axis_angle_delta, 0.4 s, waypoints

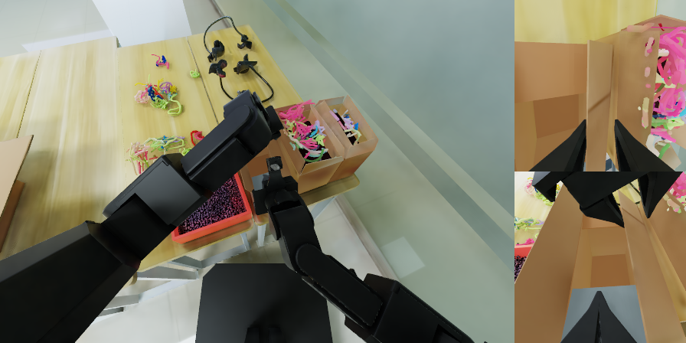R 454 7 169, 83 26 -50, 28 -96 -4, 0. L 561 -7 196, 30 -35 -89, 28 -85 43, 27. Base. Camera 219 26 623, 49 0 -87, 0 -100 0

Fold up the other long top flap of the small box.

right position: -0.2 0.0 -0.5; rotation: -0.34 0.92 0.20 1.4
left position: 0.3 -1.8 1.3; rotation: 0.39 -0.44 -0.81 0.8; gripper: 2.0
base: 0.0 0.0 0.0
